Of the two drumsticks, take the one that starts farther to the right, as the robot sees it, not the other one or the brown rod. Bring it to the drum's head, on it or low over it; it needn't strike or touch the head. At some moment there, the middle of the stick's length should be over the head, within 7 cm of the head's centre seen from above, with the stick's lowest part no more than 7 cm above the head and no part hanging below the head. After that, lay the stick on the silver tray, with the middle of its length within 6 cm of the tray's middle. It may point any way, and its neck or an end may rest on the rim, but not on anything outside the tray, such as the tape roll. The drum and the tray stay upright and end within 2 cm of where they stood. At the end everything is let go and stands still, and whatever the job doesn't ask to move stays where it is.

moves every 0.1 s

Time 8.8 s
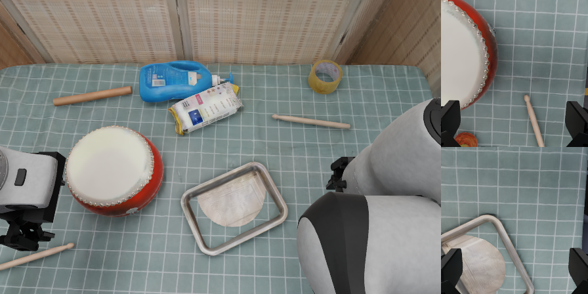C567 R547647279501600499499499400085e544561161 L423645281503600501498501400085e419562162

R505507513500501500462
R510514527500501500462
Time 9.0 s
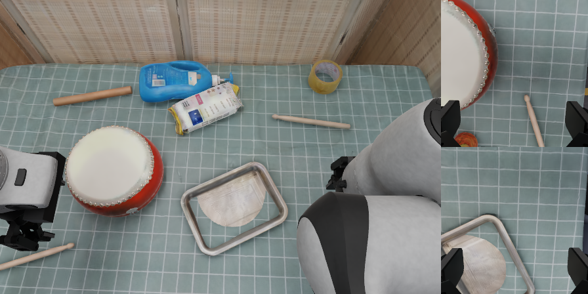C567 R547647280501600500499500400076e544560162 L423645281503600501498501400085e419562162

R517525546500502500463
R524536560498503500479
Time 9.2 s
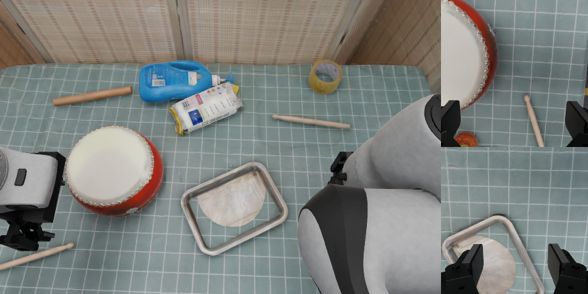C567 R548649285500600503498503400050e545559167 L423645281503600501498501400085e419562162

R530544572497504500494
R534548578496504499500
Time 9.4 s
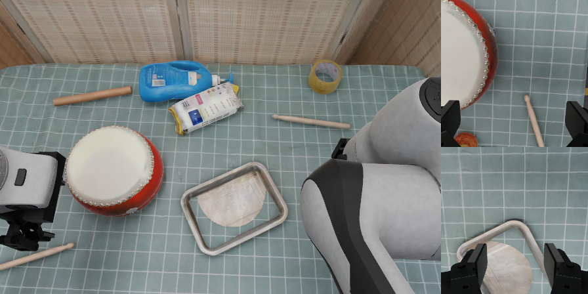C567 R551654294499600503495503400047e545555178 L423645281503600501498501400085e419562162

R535550581495503499500
R535549582496502499500
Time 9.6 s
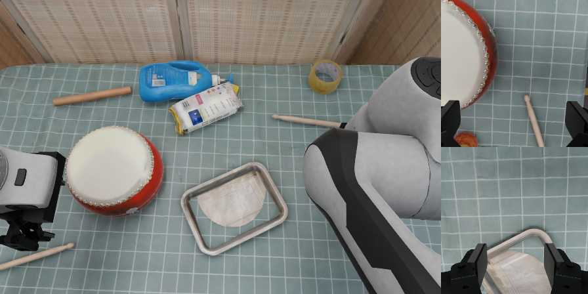C567 R555660304499600502492502400047e546553193 L423645281503600501498501400085e419562162

R535548582496502499500
R534547581497502499500
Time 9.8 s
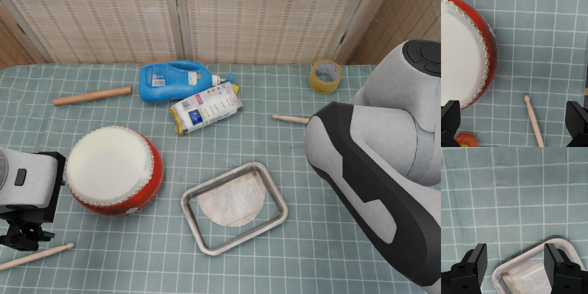C567 R559667315499600501491501400047e547554207 L423645281503600501498501400085e419562162

R533547580498503499500
R532548579499503499500
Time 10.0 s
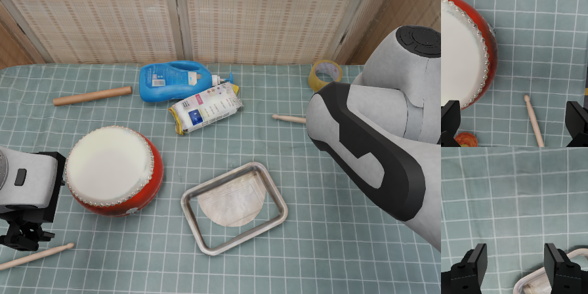C567 R563672326500600501489501401047e549557220 L423645281503600501498501400085e419562162

R530549577
R529551576499503500500
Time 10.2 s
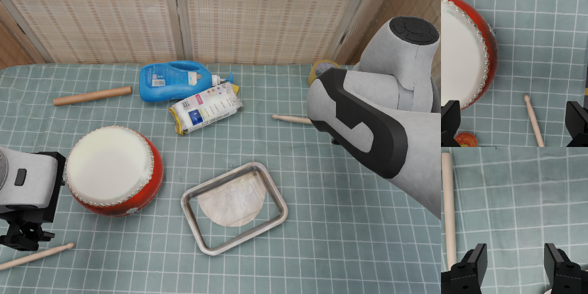C567 R567679336501600500487501401047e550561232 L423645281503600501498501400085e419562162

R526550570499503501500
R523549565499503501500
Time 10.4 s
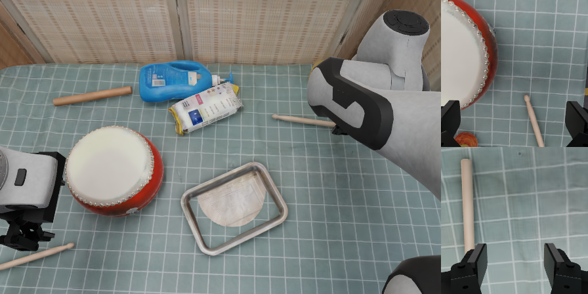C567 R571685345502600500486500401047e552567242 L423645281503600501498501400085e419562162

R518547555500503502500
R515544547500503502500
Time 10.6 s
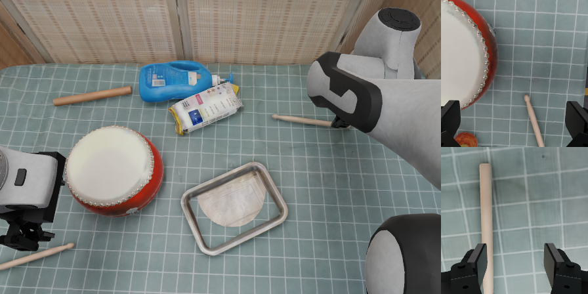C567 R574691353502600500485500401047e553573249 L423645281503600501498501400085e419562162

R510539534500502502500
R507534526500502502500
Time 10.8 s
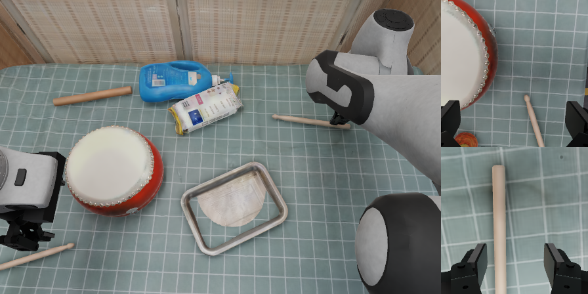C567 R575697357502600499484499401047e554578254 L423645281503600501498501400085e419562162

R504523517
R502514512501502502500
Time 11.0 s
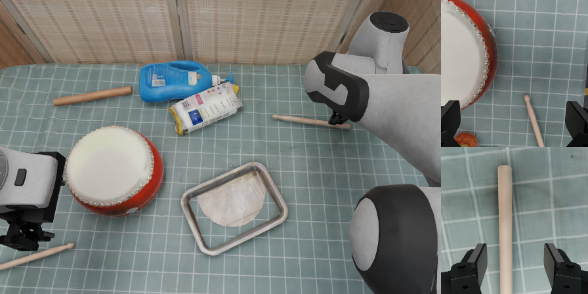C567 R576700359502600499484499401047e554581257 L423645281503600501498501400085e419562162

R501507508502502502500
R500504506502501502500
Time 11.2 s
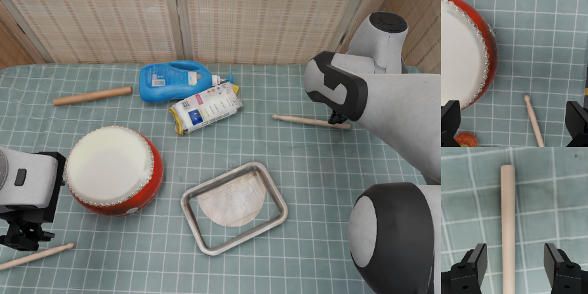C567 R576700359502600499484499401047e554581257 L423645281503600501498501400085e419562162

R500504505
R500504504
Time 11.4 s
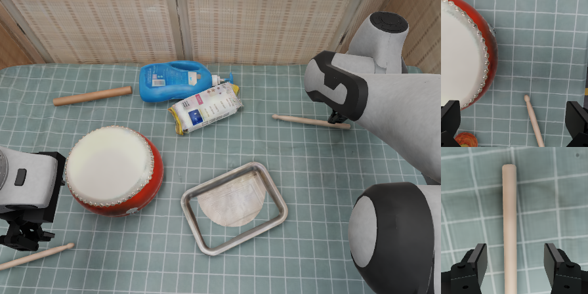C567 R576700360502600499483500401047e554581257 L423645281503600501498501400085e419562162

R500505503
R500505503
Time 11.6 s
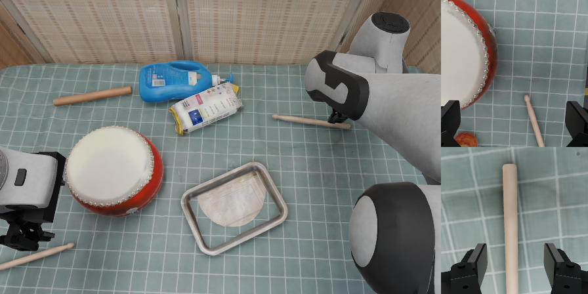C567 R576701360501600500482500402047e554582257 L423645281503600501498501400085e419562162

R500504502
R499503502
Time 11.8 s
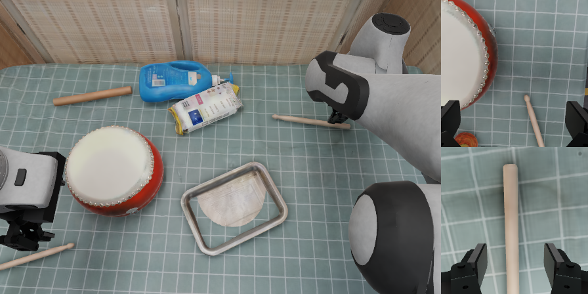C567 R576701360500600500482500402047e555582258 L423645281503600501498501400085e419562162

R499501502
hold
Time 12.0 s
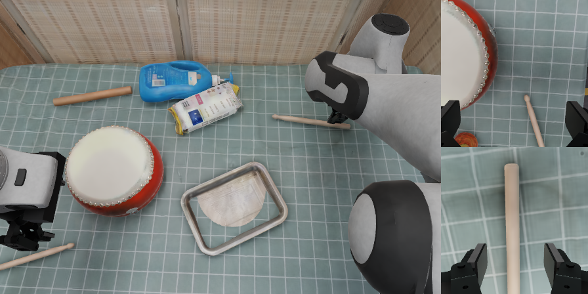C567 R576702360500600500483500401047e555582258 L423645281503600501498501400085e419562162

hold
hold
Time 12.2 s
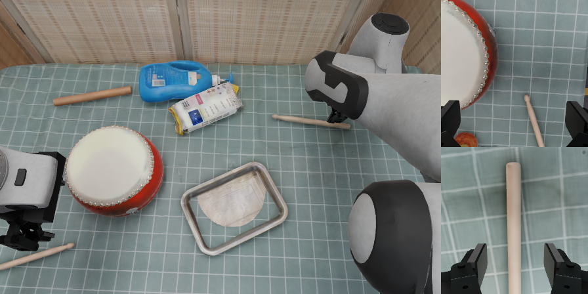C567 R576702361500600500483500401047e555582258 L423645281503600501498501400085e419562162

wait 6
R499514499
R499528501
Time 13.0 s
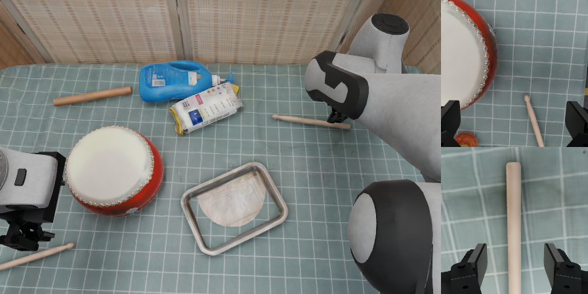C567 R576702361500600500483500401047e555583259 L423645281503600501498501400085e419562162

R499538501499499500500
R500544502
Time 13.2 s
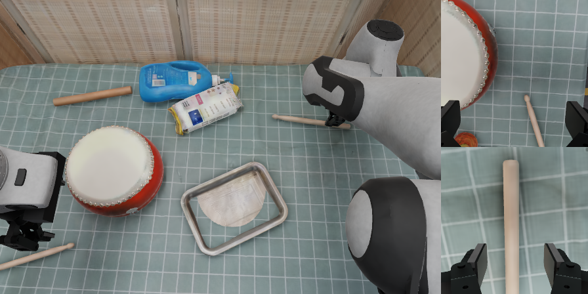C567 R575708360500600499483499401047e555585260 L423645281503600501498501400085e419562162

R501540504
R501533505
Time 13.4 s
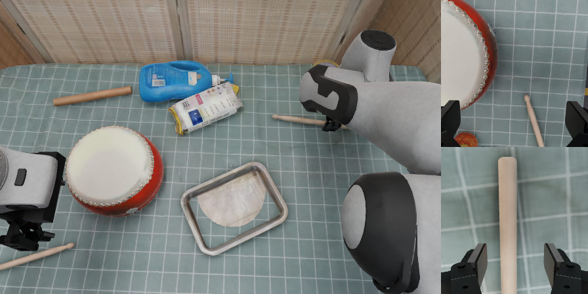C567 R575714360500600499484499401047e555588262 L423645281503600501498501400085e419562162

R501523506
R501516506
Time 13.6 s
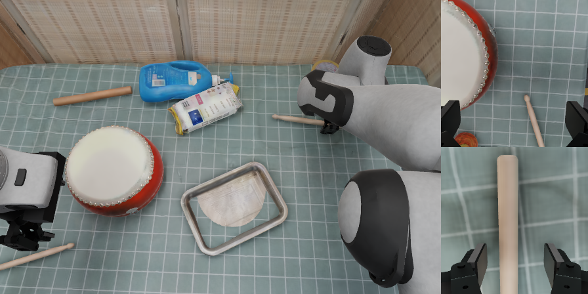C567 R575718360500600498484498401047e556590264 L423645281503600501498501400085e419562162

R501508506
R501503505
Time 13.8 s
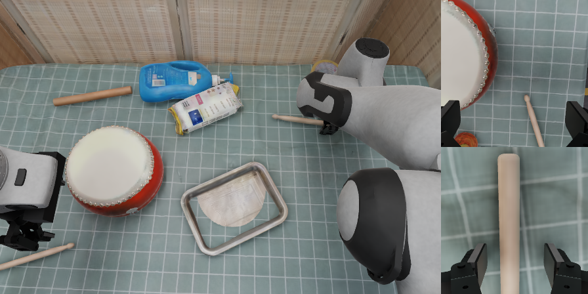C567 R575719360500600498484498401047e556591265 L423645281503600501498501400085e419562162

R501500505
R501500504
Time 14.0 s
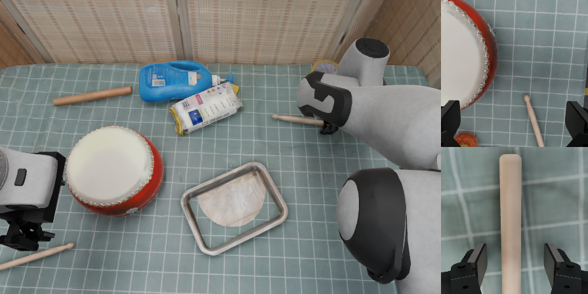C567 R575719360500600499484499401047e556591265 L423645281503600501498501400085e419562162

R500500503
R500501503
R500501502
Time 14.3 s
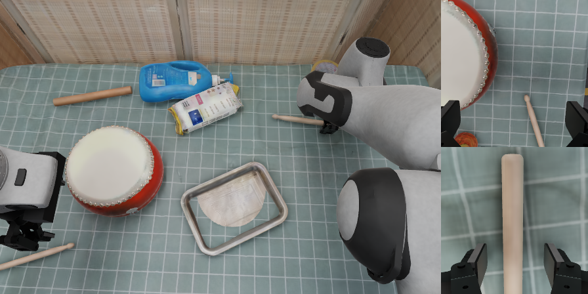C567 R575719361500600499484499401047e556591265 L423645281503600501498501400085e419562162

R500501502
hold
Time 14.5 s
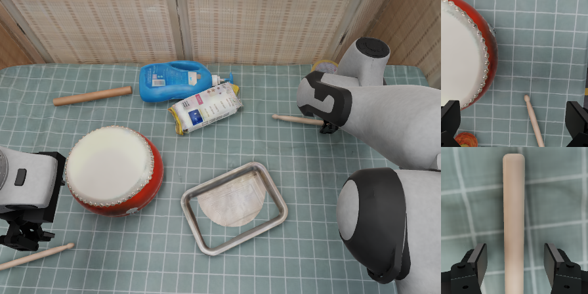C567 R575719361500600499484499401047e556592265 L423645281503600501498501400085e419562162

hold
hold
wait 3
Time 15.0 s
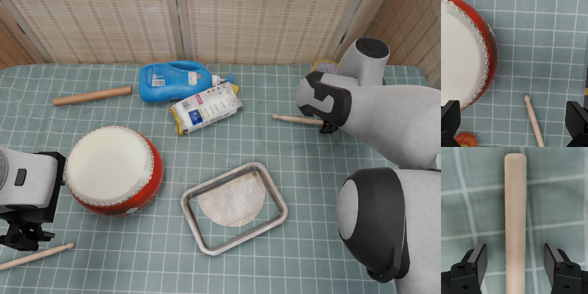C567 R575719361500600500484500401047e556592265 L423645281503600501498501400085e419562162

R500500500500500500460
R500500500500500500460
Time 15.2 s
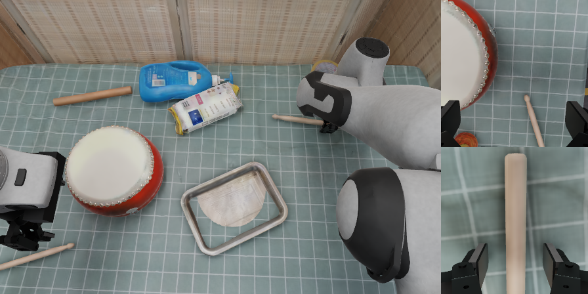C567 R575719361500600500484500401037e556592265 L423645281503600501498501400085e419562162

R500500500500500500460
R500500500500500500470
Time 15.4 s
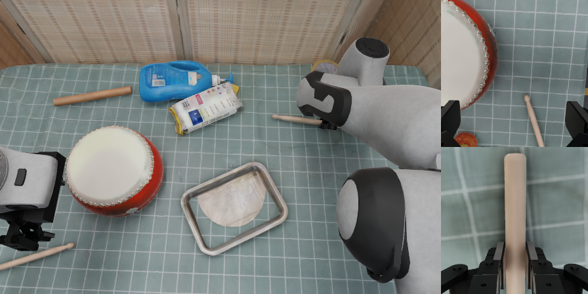C567 R575719361500600500484500401015e556592265 L423645281503600501498501400085e419562162

R500500500500500500485
R500500499500500500485
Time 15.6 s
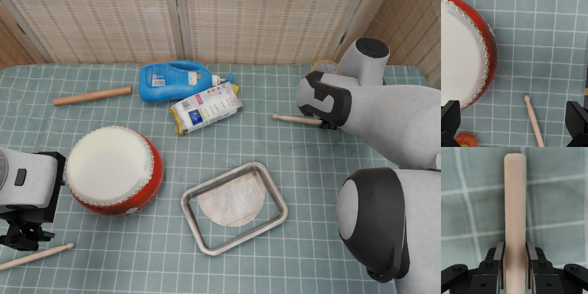C567 R575719361500600500484500401016e556592265 L423645281503600501498501400085e419562162

R500500499500500500485
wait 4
R500486499
R500472499
R493451498
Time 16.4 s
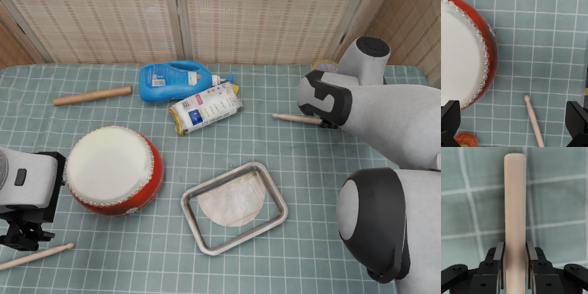C567 R575718362500600501484501401016e556591264 L423645281503600501498501400085e419562162

R486433494
R464430485497500501490
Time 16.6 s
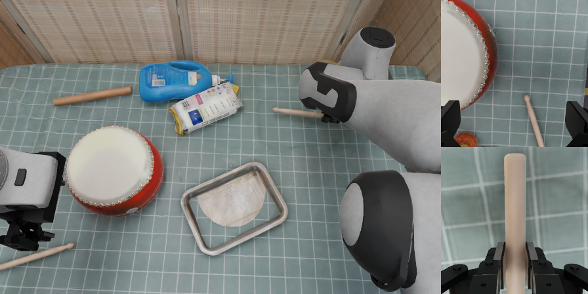C567 R575712363500600501484501401016e555589263 L423645281503600501498501400085e419562162

R444435476495500501490
R426450467494501500490
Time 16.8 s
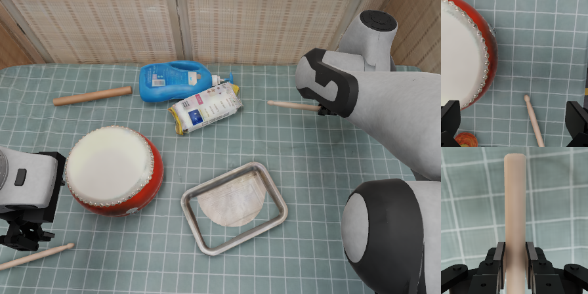C567 R569702363499600501486501401015e553583259 L423645281503600501498501400085e419562162

R417462462493502500490
R417470460493502499490
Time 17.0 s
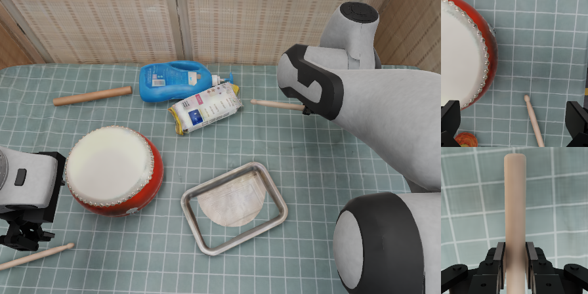C567 R553695360497600498486498401015e548578255 L423645281503600501498501400085e419562162

R421472459493502498490
R426471461493502498490
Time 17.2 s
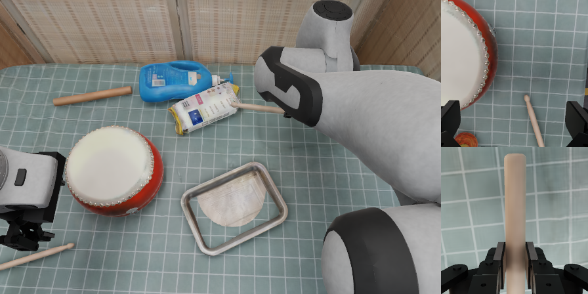C567 R539692355496600496487495401015e544575252 L423645281503600501498501400085e419562162

R429469462493502498490
R430468463493502497490
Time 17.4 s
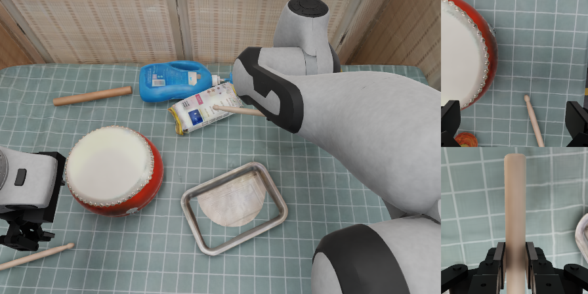C567 R530689353496600494487493401015e541573250 L423645281503600501498501400085e419562162

R430468463494503497490
R429471464494503497490
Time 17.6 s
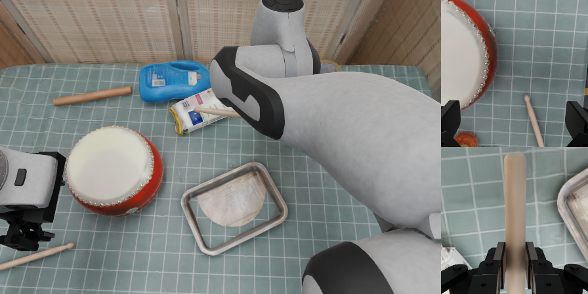C567 R515684348496599491487490401015e538571247 L423645281503600501498501400085e419562162

R429473464494503497490
R429477465494502497490
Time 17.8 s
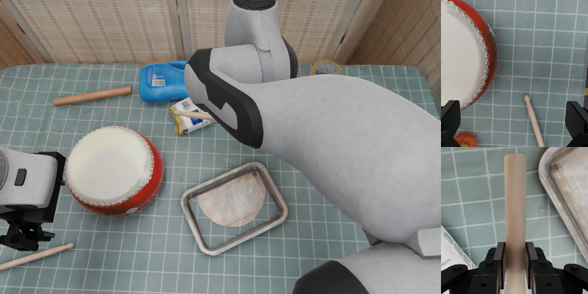C567 R503681343496599488487488402015e535570245 L423645281503600501498501400085e419562162

R429480467494502497490
R428484470494503498490
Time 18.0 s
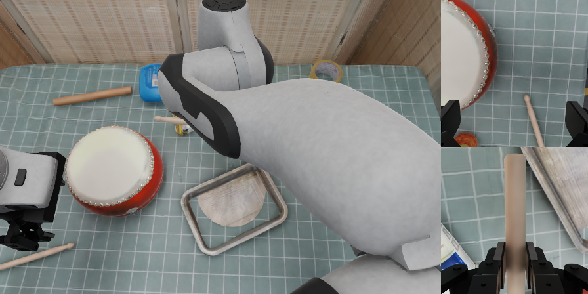C567 R494679340496599487488486402015e533570244 L423645281503600501498501400085e419562162

R426487471494503498490
R426492473494503498490
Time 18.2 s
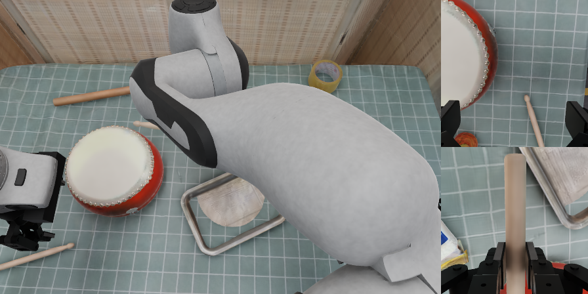C567 R482677335495599485488484402015e530570243 L423645281503600501498501400085e419562162

R425497475494503498490
R429501479494503498490
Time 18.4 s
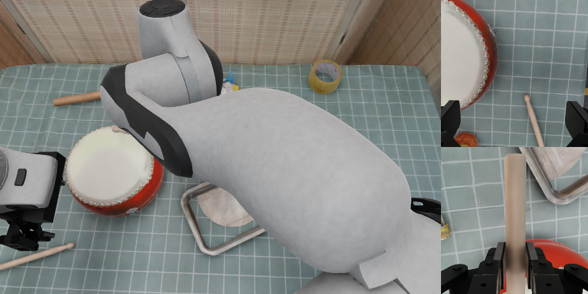C567 R467676330495598482488482402015e525571243 L423645281503600501498501400085e419562162

R433503482494503498490
R443503485494503497490
